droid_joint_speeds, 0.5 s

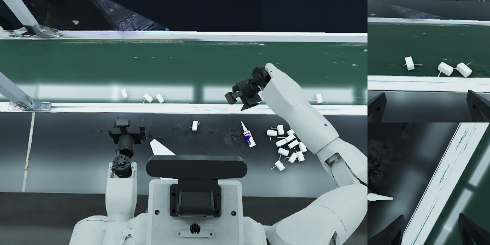R joints -38 -46 53 91 15 -6 83, 545 -180 87, -14 29 -95, 88 47 1, 60. L joints -31 3 3 -126 5 26 0, 443 254 129, 93 2 -36, 3 -100 2, 90. Camera 43 16 1327, 31 2 -95, 3 -100 -1

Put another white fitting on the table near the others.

[-0.20, -0.11, 0.27, -0.17, 0.39, 0.61, -0.11, 0.32, 0.00, 0.00, 0.00, 0.00, 0.00, 0.00, 0.00, 0.01]
